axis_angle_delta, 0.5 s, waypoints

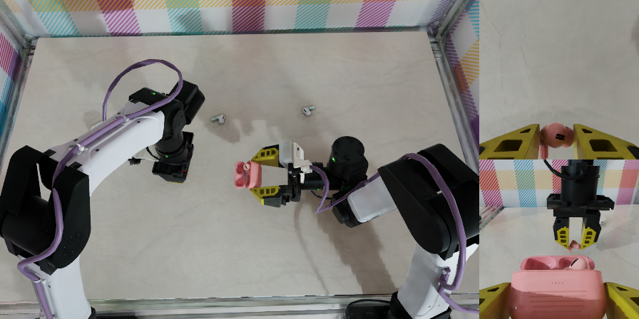R 286 -37 104, 8 99 -7, 100 -8 -1, 60. L 333 129 44, 0 1 -100, 98 -19 0, 22. Camera -6 2 812, 42 -1 -91, -3 -100 -1

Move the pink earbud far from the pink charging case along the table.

right position: 0.0 0.0 0.0; rotation: 0.36 -0.93 0.11 0.2; gripper: 2.0
left position: -0.2 -0.6 -2.3; rotation: -0.50 0.36 0.79 0.7; gripper: 1.5
